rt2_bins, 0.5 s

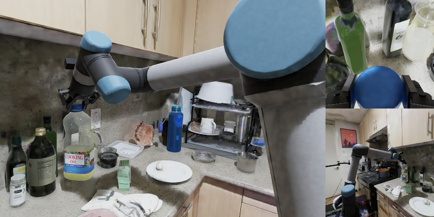R 753 69 342, 67 -18 -72, -26 -97 0, 38. Camera 83 460 475, 58 -80 -17, -80 -60 6

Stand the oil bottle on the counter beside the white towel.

0 129 130 95 128 128 128 255
